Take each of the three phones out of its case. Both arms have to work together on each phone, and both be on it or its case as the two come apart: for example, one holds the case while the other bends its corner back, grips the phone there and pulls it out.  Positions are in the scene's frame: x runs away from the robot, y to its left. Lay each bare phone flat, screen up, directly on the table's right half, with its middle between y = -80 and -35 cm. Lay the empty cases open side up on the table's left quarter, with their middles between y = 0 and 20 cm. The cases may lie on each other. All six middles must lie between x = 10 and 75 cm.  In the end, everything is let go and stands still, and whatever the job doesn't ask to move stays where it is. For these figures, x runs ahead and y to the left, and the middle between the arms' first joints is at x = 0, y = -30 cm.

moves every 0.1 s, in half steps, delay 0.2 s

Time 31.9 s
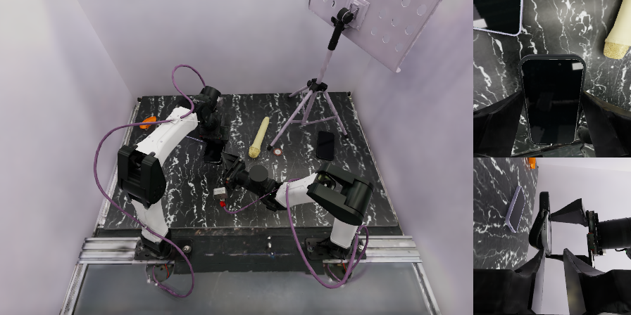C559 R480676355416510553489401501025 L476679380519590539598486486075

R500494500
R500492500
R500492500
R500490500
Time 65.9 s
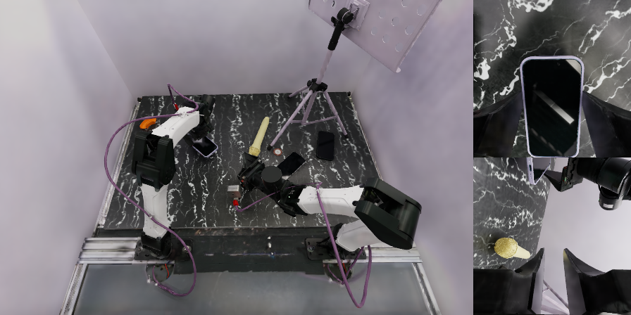C559 R499675354431527568477404515025 L450697395463585538572500569075

L577428480517570483490
L577430477515570484490
L579430476515572484490
L579430476517572483490
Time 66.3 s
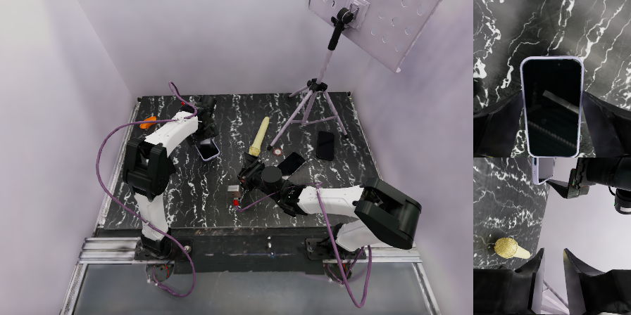C559 R499675354431527568477404515025 L458692391479586547588496547075

R472486501504490504500 L576432476517570483490
R449476501507482507500 L569436477517564483490
R434468503509478511500 L563440483515556484490
R445464503510482513500 L554448490517544486490
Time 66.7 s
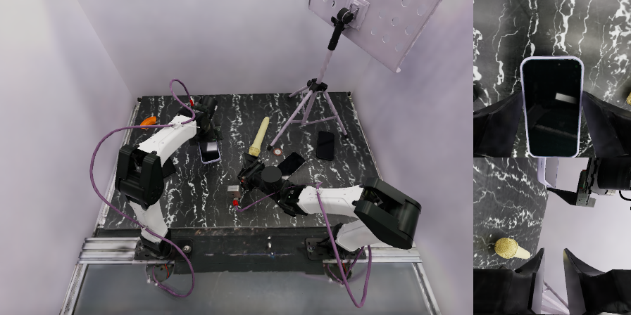C559 R498675354431527567477404515025 L465687385495586550597493522075

R450460500510482513500 L549452492515538487490
R456462497510484513500 L547454492517534486490
R456462499509484511500 L545450491515534484490
R459466499509486511500 L544450492515532484490
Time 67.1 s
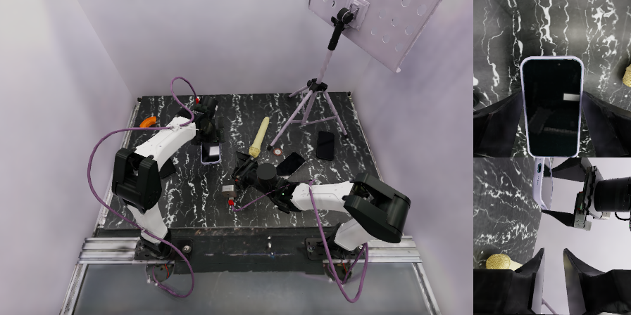C559 R492673354425524562478403511025 L469685383504586550599491507075

R465470499507488510500 L541448495517528486490
R470472499507490510500 L541450495517526486490
R470472499506490508500 L541452495517526486490
R473472499507490510500 L538450495517526486490
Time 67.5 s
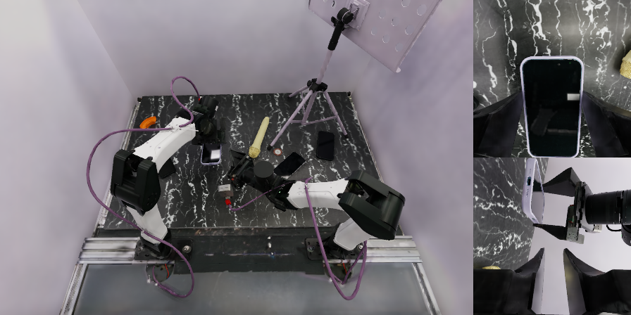C559 R487671355421521558480402508025 L471684382508586550600491500075

R472472501507490510500 L538452495515526484490
R479476499507492507500 L534454496515522484490
R484478499506494506500 L534456496515520484490
R489478500506496506500 L531456499515518487490
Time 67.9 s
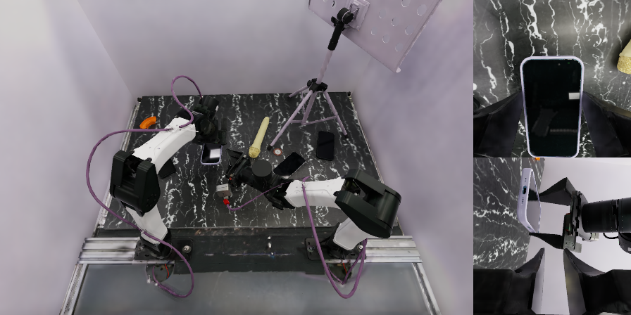C559 R484670354419518555482402506025 L472683381511586550599490495075

R492478500504498507500 L530456498515516487490
R492480500503498506500 L528458499515516487490
R492480500503498506500 L528458499515514487490
R493482502503498506500 L527460501515514487490
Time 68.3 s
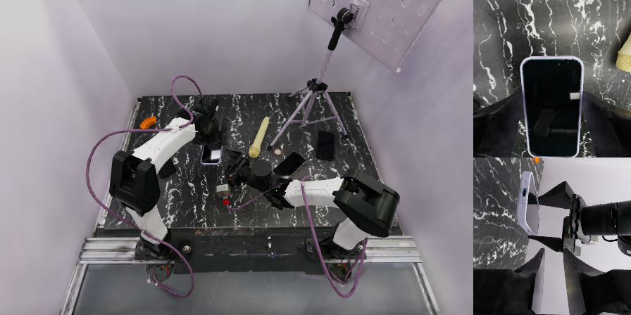C559 R483670354418518555482402505025 L472683381512586549599490493075

R494488500 L523468505513510490490
R497496500 L513486507507506493490
L506502506
L500510503
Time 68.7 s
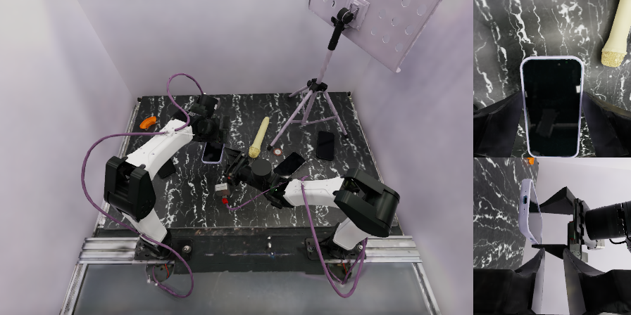C559 R482667354417515554484401503025 L476677380520582554598485486075

L496510502
L496510502
L496510502
L497510500
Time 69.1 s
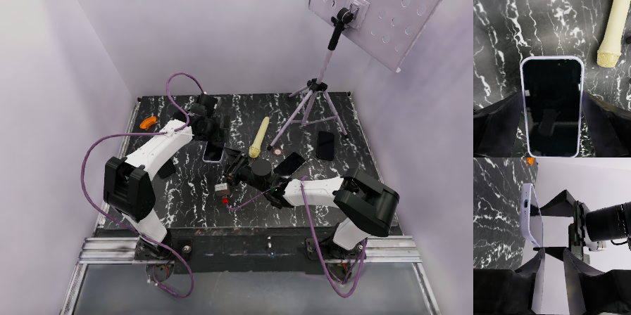C559 R482667354417515554485401503025 L477676380522581555597484485075

L497508500
L499508501
L499508501
L499508501
L499506501
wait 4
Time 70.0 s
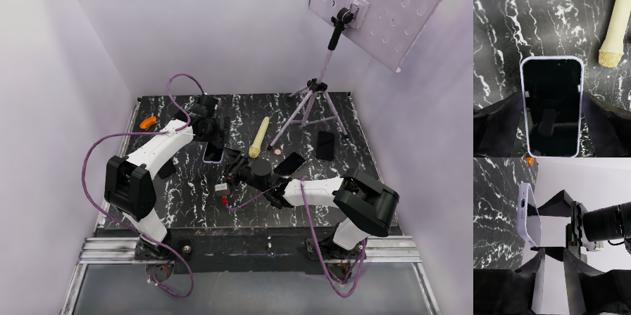C559 R482667354417515554484401503025 L477677380522582554598484485075

R494504500
R489508500
R484510502500498500500
R484510502
R490502502
R494502500
R497504500
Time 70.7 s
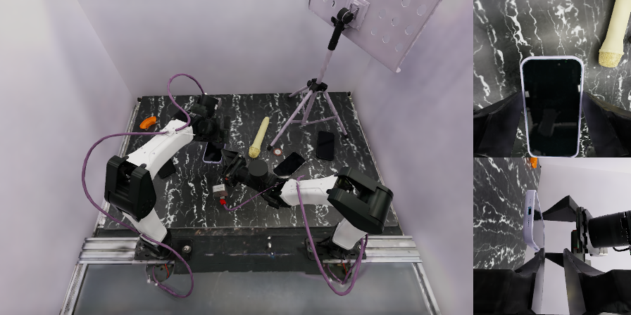C559 R480670354417516553483402504025 L477677380522582554598484485075

R499504501
R501504501
hold
hold
